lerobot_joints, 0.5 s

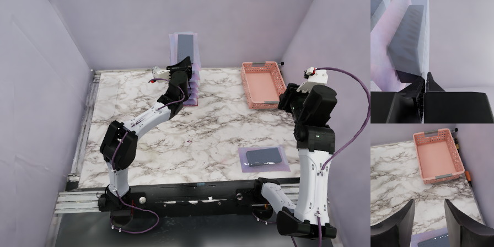R joints -11 54 76 -40 1 0, 283 -358 371, 94 -18 -30, -19 -98 0, 43. L joints -39 110 88 26 -42 -88, 508 6 337, 100 4 5, -5 0 100, 2. Camera -148 45 959, 49 -3 -87, -4 -100 1
{"right_j1.pos": -11.0, "right_j2.pos": 53.6, "right_j3.pos": 76.3, "right_j4.pos": -39.7, "right_j5.pos": 0.6, "right_j6.pos": 0.1, "right_grip.pos": 50, "left_j1.pos": -38.7, "left_j2.pos": 110.2, "left_j3.pos": 87.9, "left_j4.pos": 26.5, "left_j5.pos": -41.6, "left_j6.pos": -88.1, "left_grip.pos": 3}

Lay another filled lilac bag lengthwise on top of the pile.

{"right_j1.pos": -11.0, "right_j2.pos": 53.6, "right_j3.pos": 76.3, "right_j4.pos": -39.7, "right_j5.pos": 0.6, "right_j6.pos": 0.1, "right_grip.pos": 49, "left_j1.pos": -38.4, "left_j2.pos": 111.4, "left_j3.pos": 86.2, "left_j4.pos": 26.3, "left_j5.pos": -41.5, "left_j6.pos": -90.1, "left_grip.pos": 0}
